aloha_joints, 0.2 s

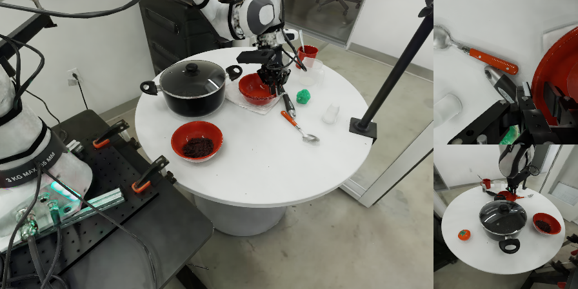R joints 10 58 -19 -85 -7 140 9, 693 -134 72, -3 -35 -94, 7 93 -35, 22. Camera 62 -456 574, 46 47 -76, 69 -73 -3
[0.171, 1.009, -0.340, -1.485, -0.131, 2.451, 0.156, 0.25]

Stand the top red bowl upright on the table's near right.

[0.170, 0.994, -0.337, -1.498, -0.129, 2.445, 0.149, 0.00]
